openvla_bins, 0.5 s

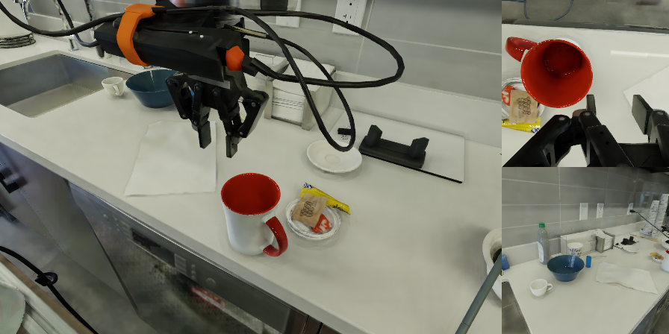R -47 -34 409, -2 76 65, -89 -31 33, 42. Camera 399, 0 -78 -63

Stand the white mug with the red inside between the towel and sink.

130 141 127 126 130 127 121
